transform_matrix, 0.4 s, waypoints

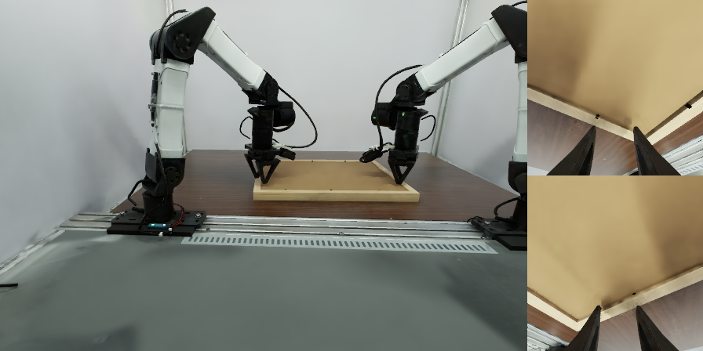R 239 -223 42, 2 -3 -100, 87 -50 3, 44. L 211 185 46, 2 3 -100, -85 -52 -3, 49. Camera -560 130 303, 95 6 -31, 6 -100 0
right matrix: 0.497 0.867 0.017 0.239 0.867 -0.497 -0.032 -0.223 -0.019 0.031 -0.999 0.042; gripper: 0.044
left matrix: 0.519 -0.855 0.018 0.211 -0.855 -0.518 0.032 0.185 -0.018 -0.032 -0.999 0.046; gripper: 0.049

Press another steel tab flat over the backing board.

right matrix: 0.388 0.921 0.038 0.238 0.921 -0.387 -0.036 -0.225 -0.019 0.049 -0.999 0.032
left matrix: 0.421 -0.906 0.031 0.208 -0.907 -0.420 0.043 0.188 -0.026 -0.046 -0.999 0.033
